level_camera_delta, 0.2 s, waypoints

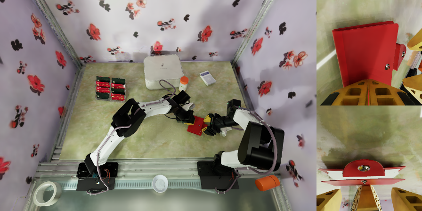R 262 807 338, -56 81 18, -33 -2 -94, 54. L 199 828 362, 69 67 -27, 61 -75 -27, 0. Camera 851, 0 86 50, 100 0 0

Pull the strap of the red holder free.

R500499496500499500501 L489517498499499508500
